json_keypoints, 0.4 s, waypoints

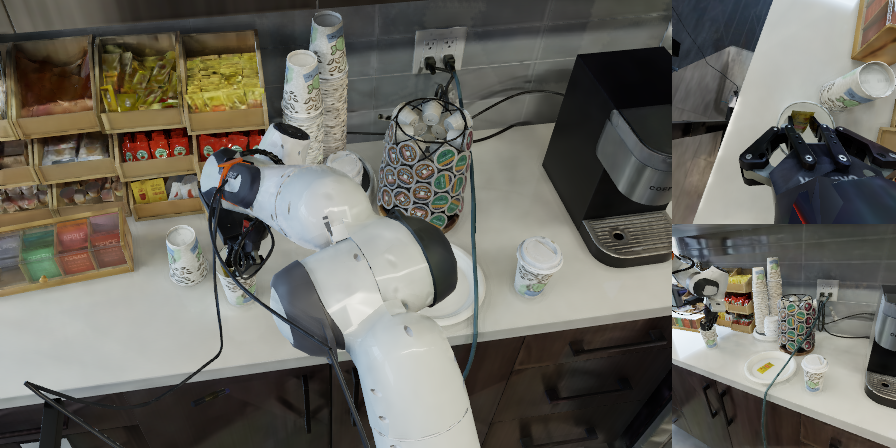R 654 178 92, -7 41 -91, 98 19 1, 35. Camera -189 200 1138, 64 -18 -74, -27 -96 0
{"arm": {"points": [662.4, 128.5, 200.6, 626.6, 172.9, 91.6, 680.5, 183.2, 91.9]}}

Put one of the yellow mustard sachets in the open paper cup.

{"arm": {"points": [665.0, 129.8, 202.7, 645.9, 177.6, 93.8, 666.0, 181.5, 93.9]}}
